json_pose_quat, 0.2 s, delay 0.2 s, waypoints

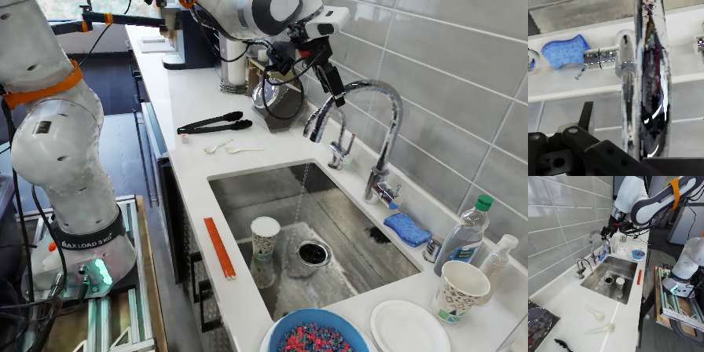R 579 63 335, 48 -9 -87, 20 98 1, 88. Camera 116 -605 631, 33 76 -56, 93 -36 6
{"arm": {"position": [0.579, 0.063, 0.335], "rotation": [0.252, 0.096, 0.963, -0.022], "gripper": 0.088}}

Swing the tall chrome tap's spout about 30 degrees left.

{"arm": {"position": [0.592, 0.063, 0.331], "rotation": [0.257, 0.097, 0.961, -0.026]}}
